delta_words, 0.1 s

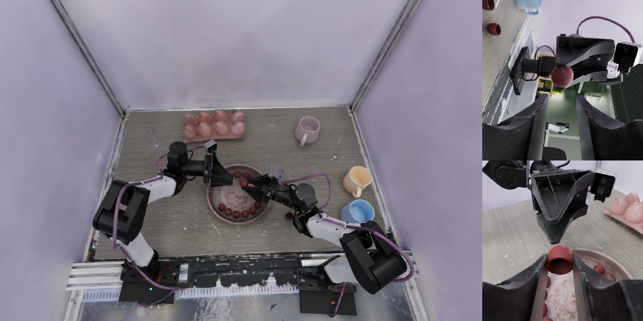R 23 795 371, -91 -9 41, 40 4 91, 28. L -38 798 393, 100 7 -2, 7 -100 6, 34. Camera 1002, 0 86 50, 100 0 0

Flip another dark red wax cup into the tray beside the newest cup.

R left 11 up 16 near 5 tipaway 4 ccw 2 tipleft 4 close 5 L right 6 up 14 near 9 tipaway 3 cw 4 tipright 4 close 1
